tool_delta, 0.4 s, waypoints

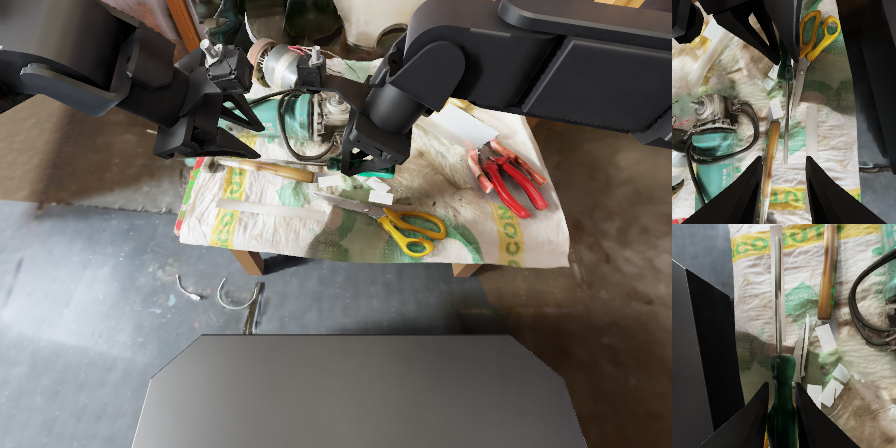R 17 303 268, -42 91 3, 20 6 98, 21. L -103 261 267, 60 78 21, -11 34 -93, 33. Base. Camera 431, -1 87 50, 100 1 0

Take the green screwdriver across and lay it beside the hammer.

R510496506503500496479 L510500507500501500501 B500500500
